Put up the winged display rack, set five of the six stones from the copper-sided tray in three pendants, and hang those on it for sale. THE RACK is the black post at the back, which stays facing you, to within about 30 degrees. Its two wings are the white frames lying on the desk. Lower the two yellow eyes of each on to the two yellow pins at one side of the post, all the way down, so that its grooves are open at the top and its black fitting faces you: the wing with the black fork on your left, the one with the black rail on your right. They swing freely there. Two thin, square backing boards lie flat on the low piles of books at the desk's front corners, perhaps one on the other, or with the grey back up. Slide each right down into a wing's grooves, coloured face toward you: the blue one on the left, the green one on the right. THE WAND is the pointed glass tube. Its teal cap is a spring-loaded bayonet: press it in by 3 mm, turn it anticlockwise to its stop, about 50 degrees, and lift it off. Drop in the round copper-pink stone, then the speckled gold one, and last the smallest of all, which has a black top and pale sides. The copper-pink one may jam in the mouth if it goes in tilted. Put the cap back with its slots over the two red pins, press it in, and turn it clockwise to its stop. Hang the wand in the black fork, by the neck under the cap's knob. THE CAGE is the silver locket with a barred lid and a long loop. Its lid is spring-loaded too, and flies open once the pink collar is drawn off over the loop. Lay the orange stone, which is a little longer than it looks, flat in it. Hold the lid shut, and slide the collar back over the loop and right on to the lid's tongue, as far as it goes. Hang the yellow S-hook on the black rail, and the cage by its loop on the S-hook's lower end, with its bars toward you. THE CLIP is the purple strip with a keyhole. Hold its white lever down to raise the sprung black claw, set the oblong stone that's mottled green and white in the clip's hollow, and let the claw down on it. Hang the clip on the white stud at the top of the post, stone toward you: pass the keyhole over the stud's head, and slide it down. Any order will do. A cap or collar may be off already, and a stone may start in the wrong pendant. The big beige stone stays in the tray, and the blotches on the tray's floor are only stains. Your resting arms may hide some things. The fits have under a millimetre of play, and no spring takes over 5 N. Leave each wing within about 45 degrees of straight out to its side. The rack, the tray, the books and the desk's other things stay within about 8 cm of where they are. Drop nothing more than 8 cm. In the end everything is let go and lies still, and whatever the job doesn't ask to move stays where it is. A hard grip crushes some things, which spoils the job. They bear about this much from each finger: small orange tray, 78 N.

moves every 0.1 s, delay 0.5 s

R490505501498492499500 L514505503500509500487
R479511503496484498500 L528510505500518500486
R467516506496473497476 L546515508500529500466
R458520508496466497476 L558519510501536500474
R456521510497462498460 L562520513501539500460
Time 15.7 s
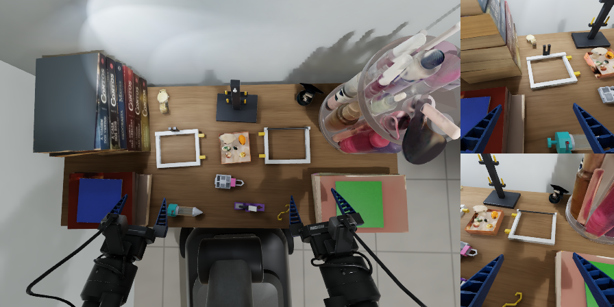C585 R545645235485559580598500518101e593576133 L436646232508558581600500490101e405580120

R456520511499461499460 L563521513501540500472
R460520512501464500469 L560519513502539501461
R462518512502466501488 L555518513502536501475
R459519513504465504500 L543514511502529501474
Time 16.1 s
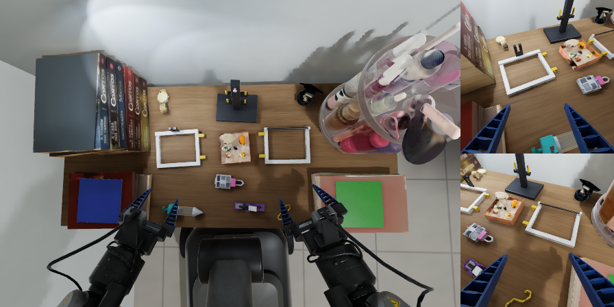C585 R534651235465564569590501545085e602576149 L450651234532558575592499461070e393581135

R457521513505463505500 L534510509502523501486
R466517511505471504500 L519505504501512501500
R477512510504480503500 L505501503500504501500
R490507504502490502500
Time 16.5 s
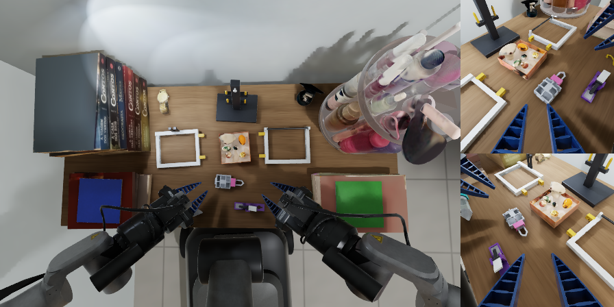C585 R516660236435565540555503584037e607574183 L475660238567557547558498419021e383582173

R497502502501497500500
hold
hold
hold
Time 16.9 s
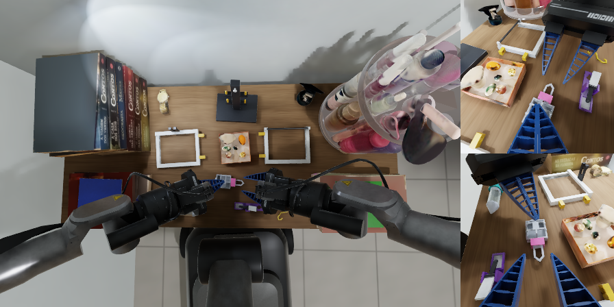C585 R500667239419558510513501599036e596574211 L486663241577557529535500406000e388579199

hold
R494505500 L500505500
R487509501 L500509500500499500500
R485509501 L501510499
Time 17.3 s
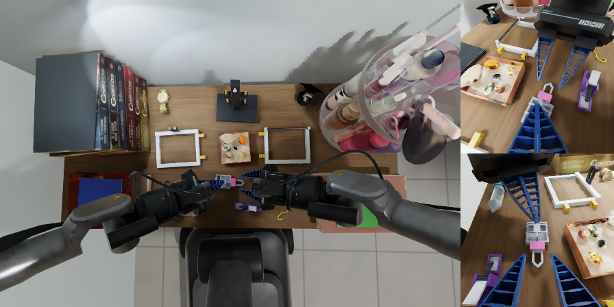C585 R499668240418557506508500600036e592575214 L486663241577557528535500406000e389578199

R487508501 L502508499
R492506501 L502504500
R495503500
R498502501500500500464
R499501501500500500464
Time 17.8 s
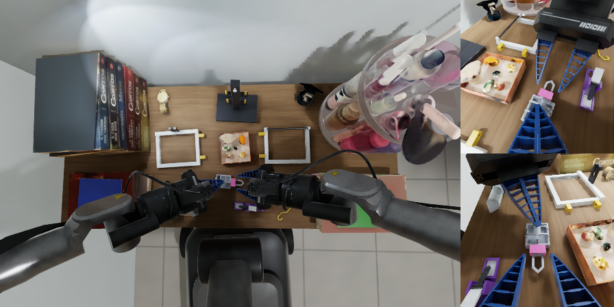C585 R496670240419558506508500600036e590577215 L486666241576558529536499407000e389579199

R500500500500500500476
R500500500500500500476
R500500500500500500476
hold
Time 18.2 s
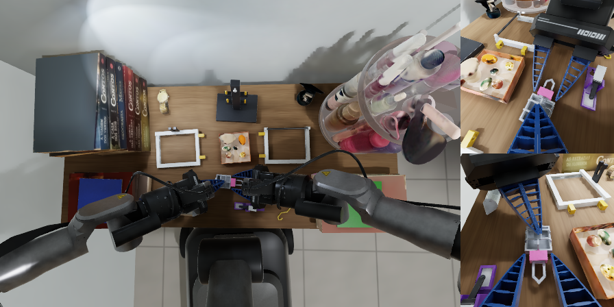C585 R493672240419558506508500600031e587579216 L486667241576558529536499407000e390581198

L500502500
L500504500
L499503500
L498503499
R502500500 L498503499
R504500500 L498503499
R505500500 L498503499
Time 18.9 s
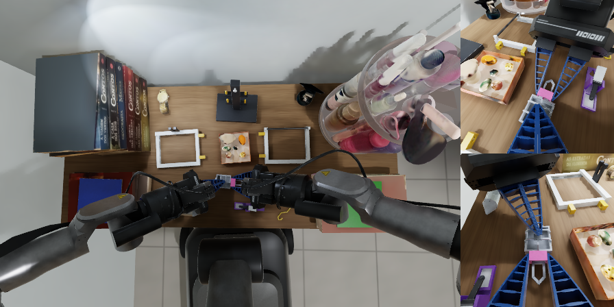C585 R493672240418558506508500600025e587580216 L487667241577557529536500407000e390581198

R505500500 L498503499
R505500500 L498503499
R505500500 L498503499
R505500500 L498503499
R505500500 L498503499
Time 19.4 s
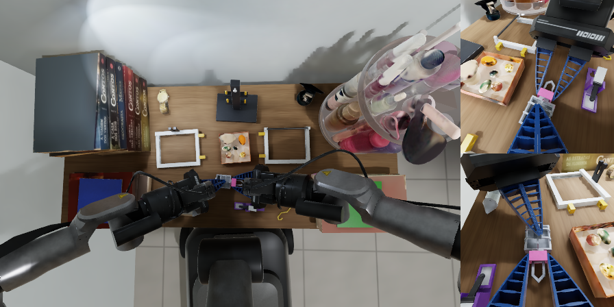C585 R493672240419558506507500600025e587579215 L487667241577557529536500407000e390582198

R504500500 L498503499
R504500500 L497503499
R504500500 L498503499
R505501500 L498503499
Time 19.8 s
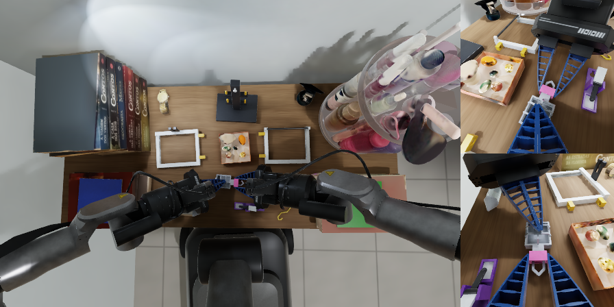C585 R495672240419558506507500600025e588579215 L487667241577557529536500407000e390582198

R505501500 L498502499
R503501500 L498502499
L498502499
L498502499
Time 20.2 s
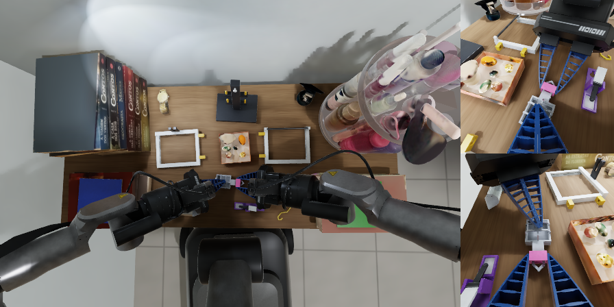C585 R497672240419558506507500600025e589579214 L487667241577557529536500407000e390582198

L498502499
L498502499
L498502499
L498502499
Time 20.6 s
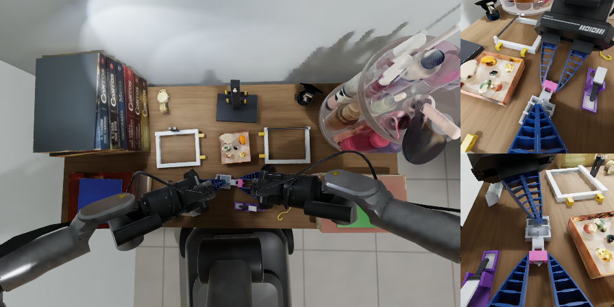C585 R498673239419558506508500600025e589579214 L487667241577557529535500407000e390581198

L498502499
L498502499
L498502499
L498502499
L498502499
L498502499
L498502499
L495497499
L491492500
L488491501
L488491503
L487495502
L486498502
L486501501
L486503501
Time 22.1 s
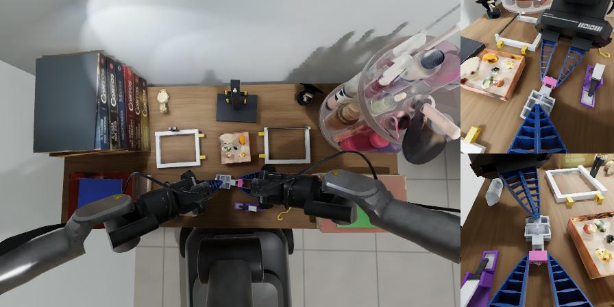C585 R498673240418558506507500600025e589579214 L484666241576558529536500407000e389580198

R500500500500500500514 L487505501
R500500500500500500507 L487507501
R500500500500500500505 L486505501
L485504501
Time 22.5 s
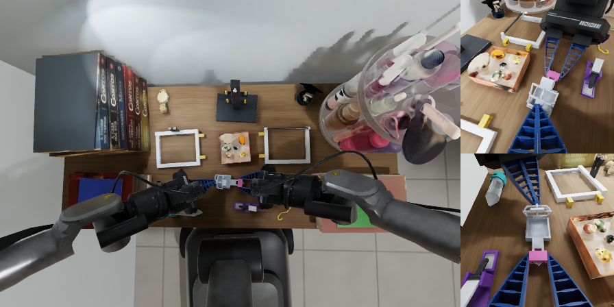C585 R498673240418558506507500600025e589579214 L479665241576558529536500407000e386577197

L491501501
L497500500
hold
L501498500
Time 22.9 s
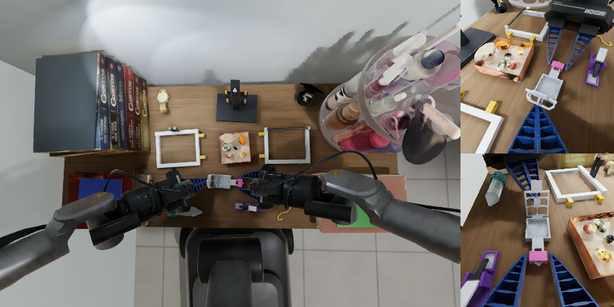C585 R498673240418558506507500600033e589579214 L474668241576557529536500407000e385576197

L501498500
L501498500
hold
hold
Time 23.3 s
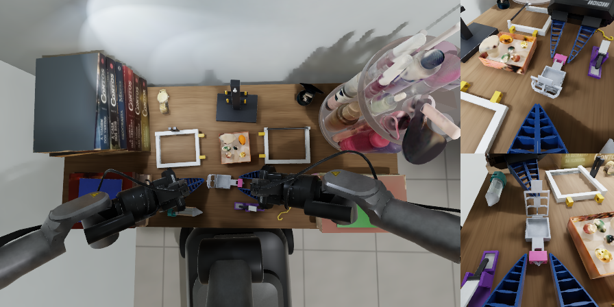C585 R498673240418558506507500600032e590578214 L470669242576558529536500407000e384575196

R507496499 L481493497
R513491499 L462488494
R512489496501496493500 L470494496
R508489492502492486500 L491499498
R502488494503490487500 L502500499
R501490497503491489500 L501500499
R499493500502492491500
R496494501501492492500
R496495503501493492500
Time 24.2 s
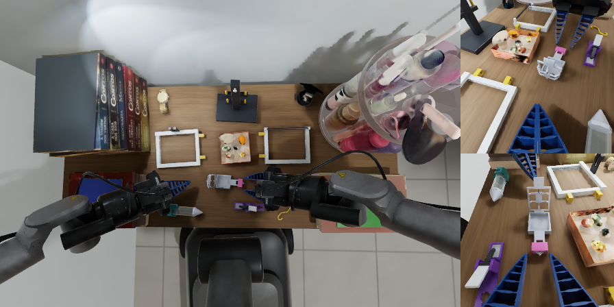C585 R502670238423563504505500600032e592573216 L461666240576558529536500407000e381570193

R496495503501492492500
R496495503502491492500
R496495502502491491500
R494494505502489489500e479487514
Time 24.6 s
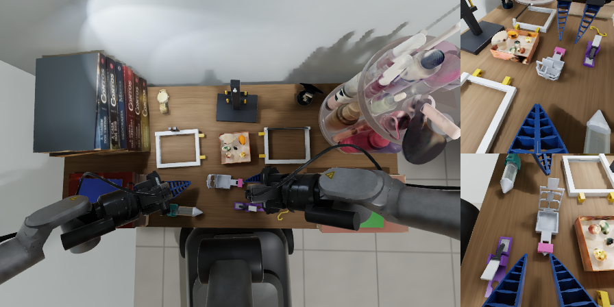C585 R503667237433574498493497600032e587561227 L461666240576558529536500407000e381570193

R492493509503487487500e473485516
R488489518504482483500e461484519
R484486523503479482500
R482486539507479478500
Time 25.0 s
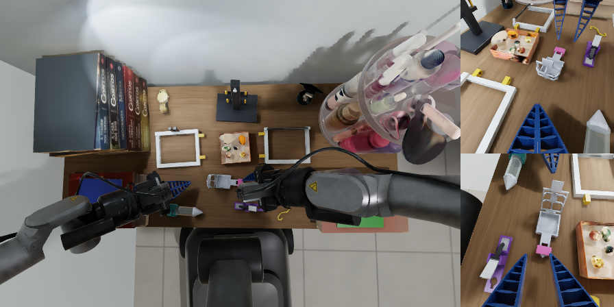C585 R502666237440580493485498599032e580555233 L461666240576558529536500407000e381570193

R484487553511479473500
R493491561515488473500e433501504
R502497562518499475500e446512496
R508503545515504482500
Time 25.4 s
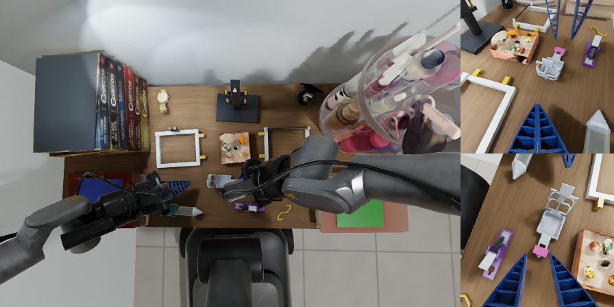C585 R499664240461591484464502593032e567550238 L461666240576558529536500407000e381570193

R506504530511504488500
R507502516506503494500
R502500506502501498500e500506499
Re503505500
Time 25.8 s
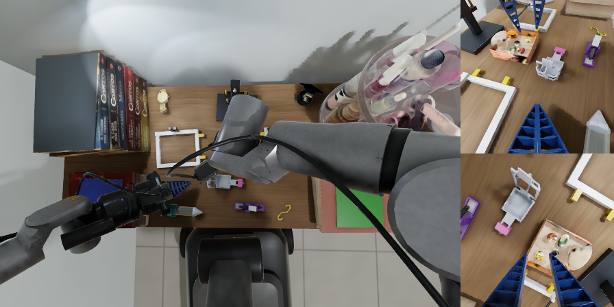C585 R497660261501600496447504584032e542548242 L461666240576558529536500407000e381570193

hold
hold
hold
hold
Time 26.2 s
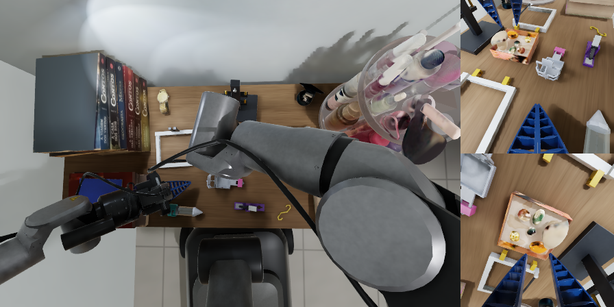C585 R499661272515598508451500587032e532551240 L461666240576558529536500407000e381570193

hold
R501504501501493500500
R502508502501487500500
R504513500500489500500
R504516500499493500500e510521497
R504515500499496500500e509524496
R501514498
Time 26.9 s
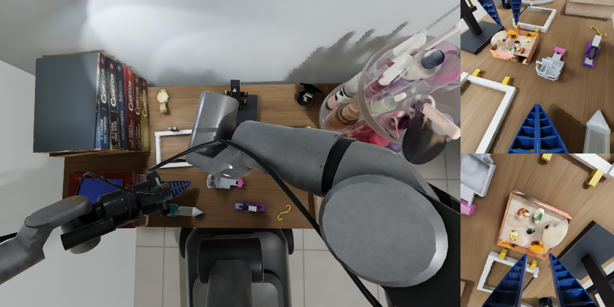C585 R499661273515598509449500586032e533553240 L461666240576558529536500407000e381570193

R500509499
R499505500
R499503499e504511497
Re504510498
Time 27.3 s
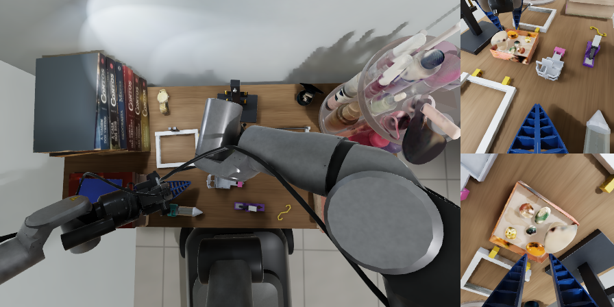C585 R500666274514598512437500578032e535556239 L461666240576558529536500407000e381570193

R498502497500501500494
R499500499500501500494
R499500499500500500487
R500500500500500500487e502505499
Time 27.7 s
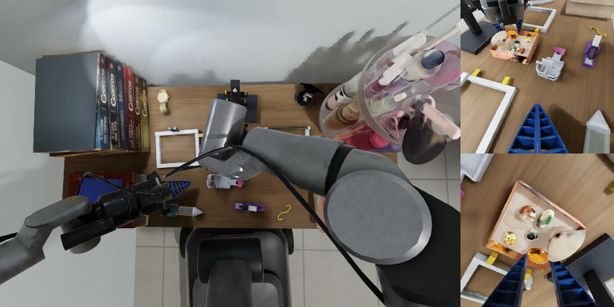C585 R501669274514598511437500578032e536561238 L461666240576558529536500407000e381570193

R499500500500500500488e502505499
R499501499500500500494
R500500500500500500494
R500500500500500500494
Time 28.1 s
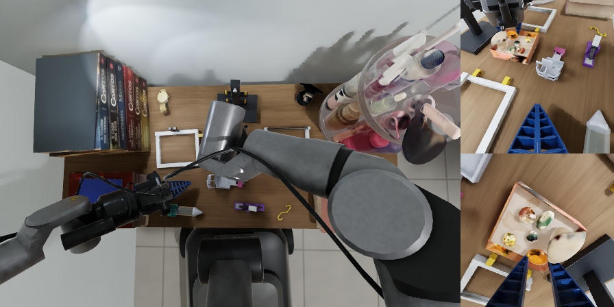C585 R500669273514598511438500578025e537563238 L461666240576558529536500407000e381570193

R500492500500500500504
R500483500
R497476498499502504500
R495474493498505508500
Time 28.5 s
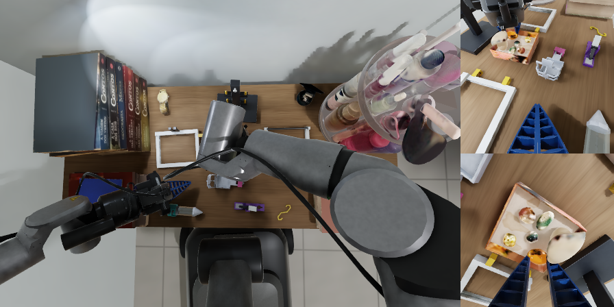C585 R500669273514598511438500578022e537563238 L461666240576558529536500407000e381570193

R489483480495513519500
R482494469492519530500
R483501461490522534500e572518483
R483503459489523535500e569527473
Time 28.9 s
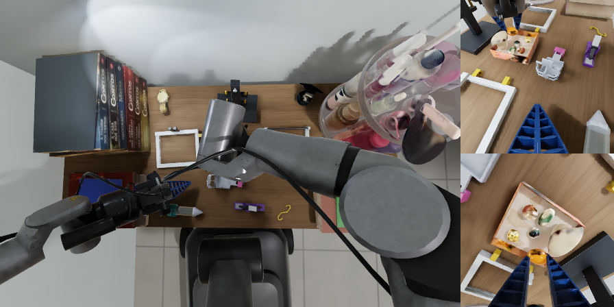C585 R500666272513599510438500579022e541561239 L461666240576558529536500407000e381570193

R482503458489523535500
R484503459489523534500
R486506462491520530500
R489510466491518527500
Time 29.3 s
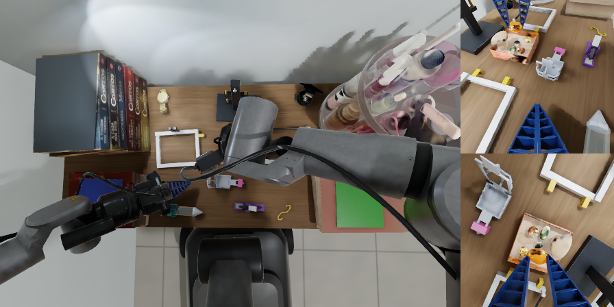C585 R494660264482598502458490590022e558559238 L461666240576558529536500407000e381570193

R494517479494510515500
R502525492497505504500
R499513499e498516488
R500504500
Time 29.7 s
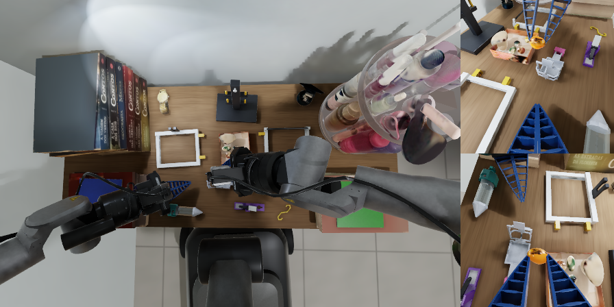C585 R486660248437578502494493600022e581570226 L461666240576558529536500407000e381570193

hold
hold
hold
hold
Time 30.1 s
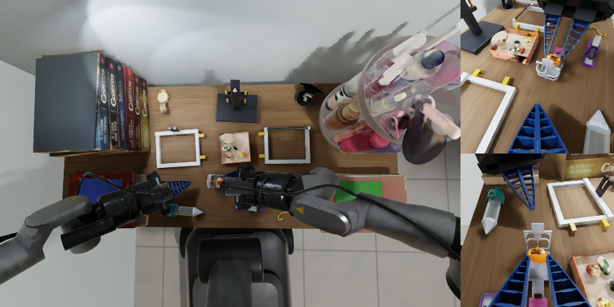C585 R484666240424565505507500600022e586580216 L461666240576558529536500407000e381570193

R500502500
R500504500
R501505499
R501504500
R500503500
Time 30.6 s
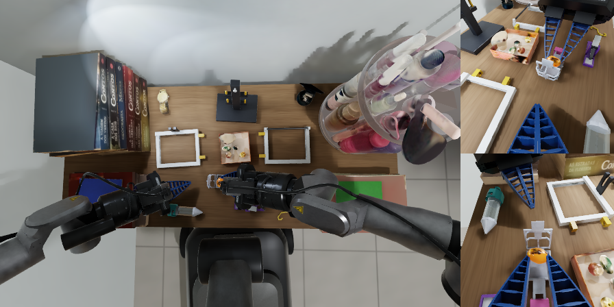C585 R484667241424564506508500600022e586581215 L461666240576558529536500407000e381570193

R499503500
R499504500
R500504500
R500504500
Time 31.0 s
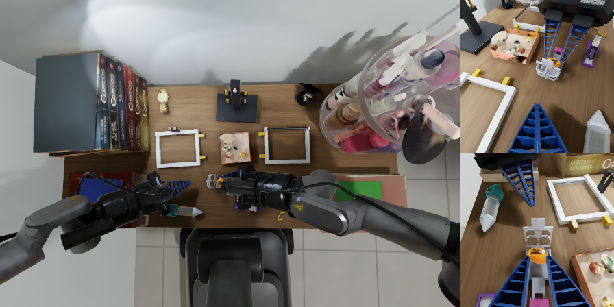C585 R484668241424564506507499600022e586583214 L461666240576558529536500407000e381570193

R500503500
hold
hold
hold
